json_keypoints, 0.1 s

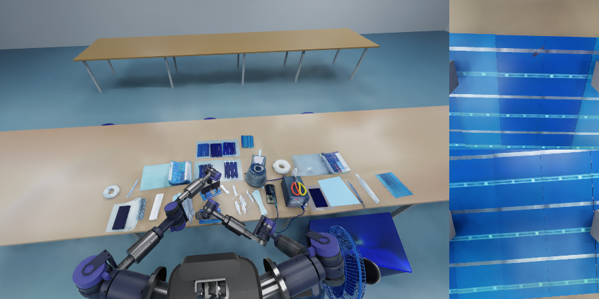R 436 47 18, 37 -3 -93, -6 -100 0, 90. L 611 36 20, 0 0 -100, -40 92 0, 89. Camera -109 -42 1320, 67 -3 -74, -7 -100 -2
{"right": {"points": [390.8, 50.5, 129.1, 439.1, 102.1, 17.7, 432.1, -7.4, 18.0]}, "left": {"points": [611.6, 35.7, 140.4, 589.1, 85.8, 20.5, 633.0, -14.2, 20.3]}}

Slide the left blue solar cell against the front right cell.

{"right": {"points": [390.5, 50.3, 129.2, 438.8, 101.9, 17.8, 432.0, -7.4, 18.0]}, "left": {"points": [612.3, 34.6, 137.4, 589.3, 85.2, 17.8, 633.2, -15.2, 17.1]}}
